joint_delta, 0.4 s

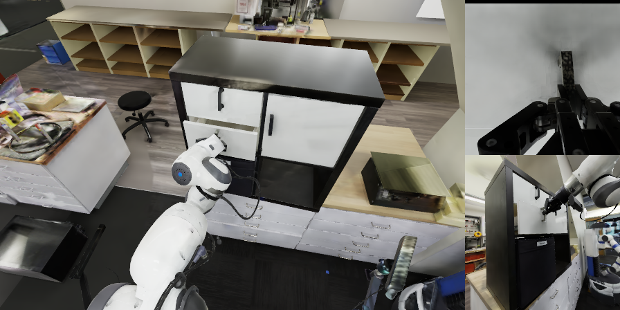R joints -31 -12 28 -125 -57 179 64, 674 52 518, 90 -11 -43, 12 99 0, 13. Camera 1 -118 1160, 68 10 -73, 15 -99 0

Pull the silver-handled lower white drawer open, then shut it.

R470558535563446480537487
